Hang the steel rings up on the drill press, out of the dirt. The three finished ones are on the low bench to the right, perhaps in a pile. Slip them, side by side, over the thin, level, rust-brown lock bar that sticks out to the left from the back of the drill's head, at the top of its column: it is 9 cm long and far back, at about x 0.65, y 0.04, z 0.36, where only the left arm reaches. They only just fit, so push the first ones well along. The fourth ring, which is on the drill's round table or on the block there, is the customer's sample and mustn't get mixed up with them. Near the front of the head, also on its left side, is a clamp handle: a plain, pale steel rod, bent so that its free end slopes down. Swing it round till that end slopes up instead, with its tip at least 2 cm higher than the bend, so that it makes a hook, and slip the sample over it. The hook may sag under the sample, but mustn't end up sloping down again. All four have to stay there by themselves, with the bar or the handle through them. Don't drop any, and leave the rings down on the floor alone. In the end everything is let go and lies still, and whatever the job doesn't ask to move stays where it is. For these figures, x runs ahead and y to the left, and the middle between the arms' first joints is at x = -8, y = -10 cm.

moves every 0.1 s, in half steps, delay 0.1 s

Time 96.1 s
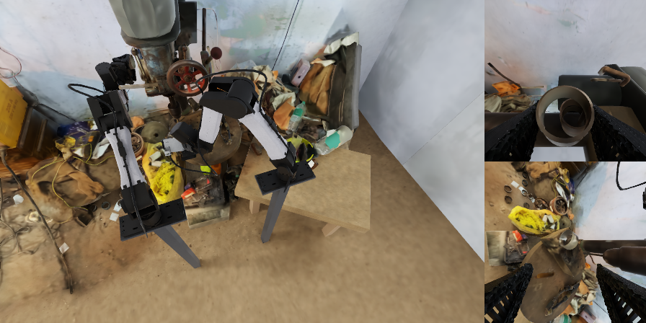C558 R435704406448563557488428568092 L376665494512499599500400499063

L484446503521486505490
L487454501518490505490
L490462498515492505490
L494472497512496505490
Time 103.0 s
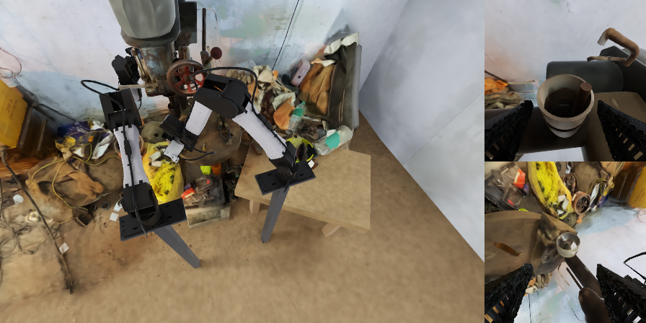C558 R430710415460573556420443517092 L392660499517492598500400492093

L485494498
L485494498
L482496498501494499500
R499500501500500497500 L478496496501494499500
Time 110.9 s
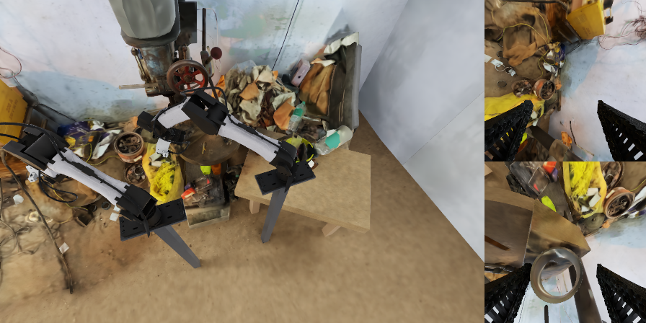C558 R419724429495585553404481521092 L301716394448553567481416551093

R502502496 L498494504
L498494504
L498494504
L498494504
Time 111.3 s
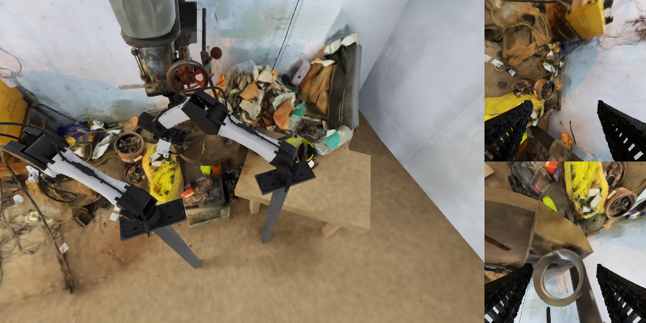C558 R420725429496585553404482521092 L301716394448553567481416551093

L497494503
L497494503
L497494503
L497494503
L497494503
L497494503
R499498501500500503460 L496496501
R499498501500500503460 L496496501
R499498501500500503460 L496496501
R493494501500500503460 L497496503
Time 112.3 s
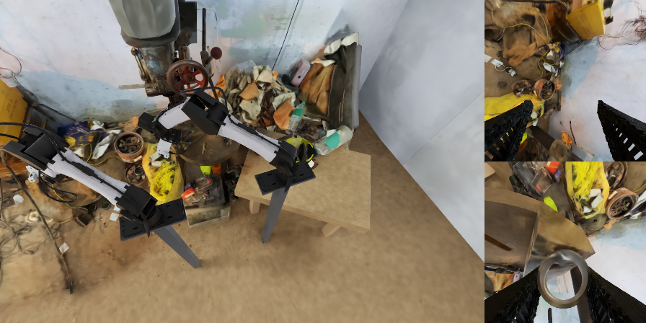C558 R420725428496585552404483521054 L301716394448553567481416551093

R493496501500500503460 L497496503
R493496501500500503460 L496496501
R494496500 L496496501
R494494500 L496496501
R487474501503500506490 L497496503
R483454502502500509490 L499496501
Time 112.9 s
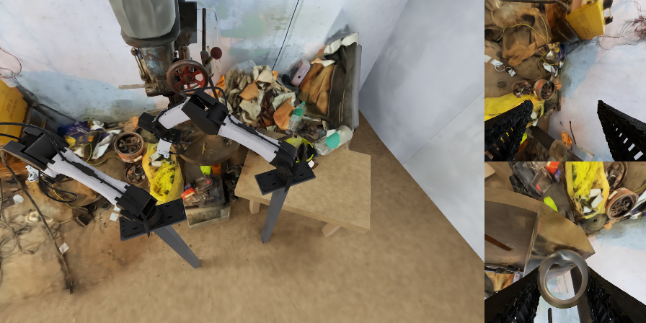C558 R420725428496585552404483521054 L301716394447553567481416551093

R485446495502500509490
R489436488502500509490
R490418477502502509490
R482400468502502511490
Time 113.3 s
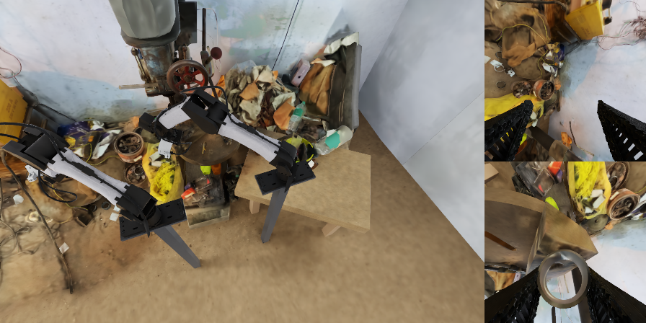C558 R422725427498586552404485521054 L301716394447552567482416551093

R471374453502504523490
R470358440500508533490
R468348432498512545490
R461344430497518556490
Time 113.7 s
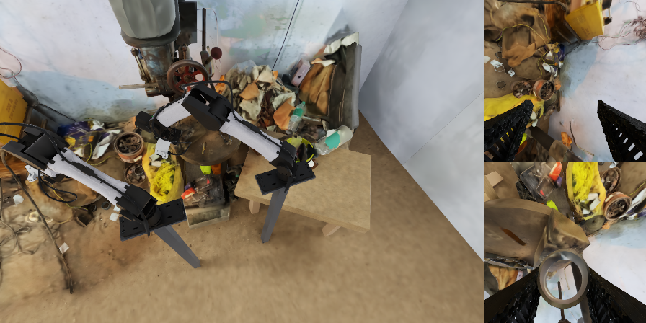C558 R423714420495586550404481523054 L301716394447552567482416551093

R455346430495520563490
R450346429495522569490
R447346429495522572490
R445344431493522573490
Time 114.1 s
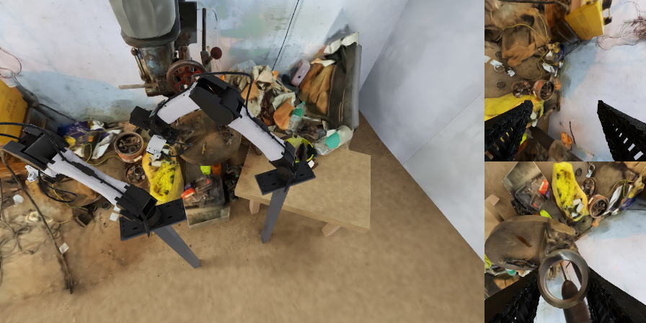C558 R422697407481585548412464530054 L301716394447552567481416551093

R444340432492522575490
R450374456495518561490
R453372457495518561490
R453366457494518562490
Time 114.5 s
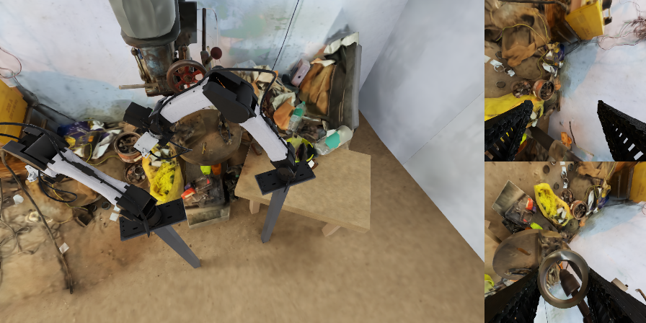C558 R418682397465581548425445538054 L301716394447552567481416551093

R456348448491520568490
R455360462495516561490
R452348468495518563490
R453344472495522566490
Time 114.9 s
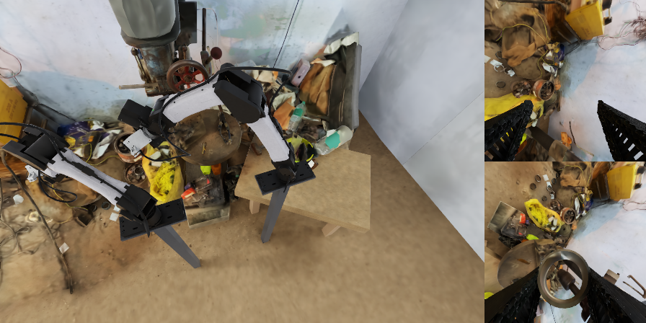C558 R414670389454575547439435545054 L301716394447552567481416551093

R450332475495524569490
R456348484498520561490
R450328489498520566490
R455344501498518558490
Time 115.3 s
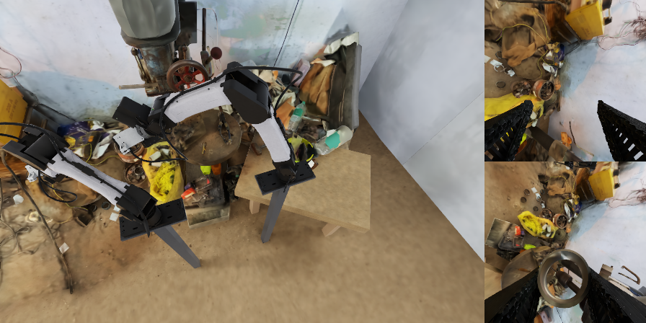C558 R412661384446570548453428551054 L301716394447552567481416551093

R459358502502514552490
R453328505501516561490
R456340505501512555490
R460348504502510552490
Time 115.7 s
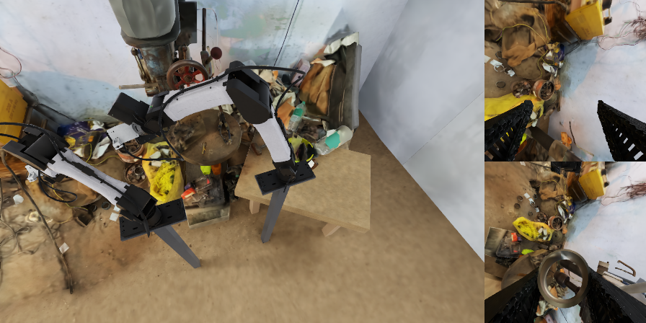C558 R409655384442565550462425554054 L301716394447552567481416551093

R456326505500514559490
R463342504500512554490
R466350504500512551490
R460334506498514558490
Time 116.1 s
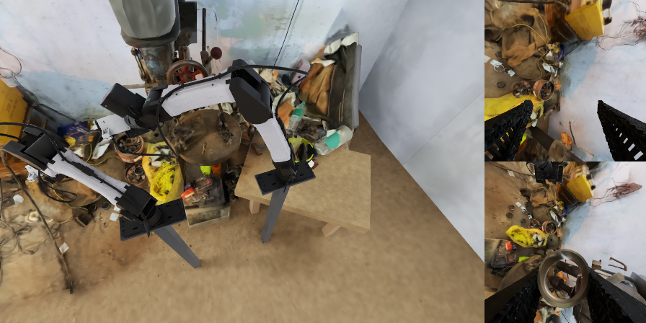C558 R405646385437559551472422556054 L301716394447552567481416551093

R467348505499512552490
R469356504502510550490
R464342508499514555490
R470360506499512550490
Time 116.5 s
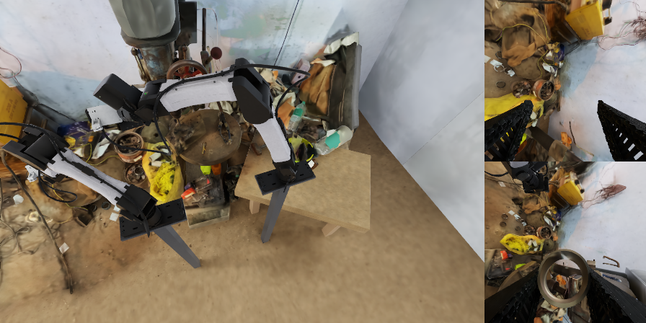C558 R402637385434553553482420557054 L301716394447552567481416551093

R465354512499512552490
R469378520498512545490
R473414527498512537490
R477436531498510531490
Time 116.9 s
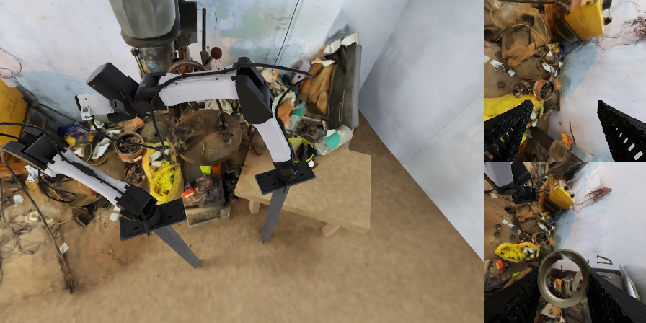C558 R399627386429546554492419559054 L301716394447552567481416551093

R484462533499510523490
R484464530499508523490
R485466525499506523490
R482466519500504521490
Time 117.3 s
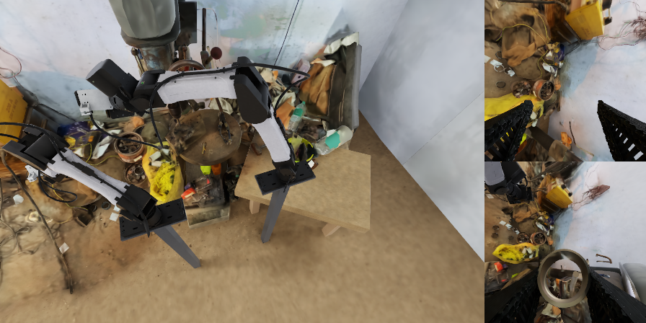C558 R399627389430546555494420559054 L301716394447552567481416551093

R482470516500504521490
R482474516499504520490
R482476516499502520490
R482480516499502520490
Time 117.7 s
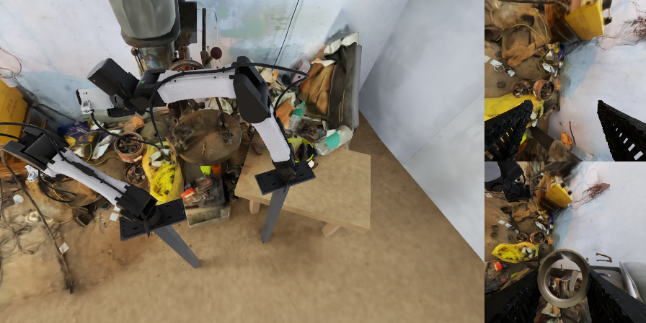C558 R399627391431546556495420559054 L301716394447552567481416551093

R482480516500502518490
R481474512499502520490
R480468507500502521490
R480466507500500521490
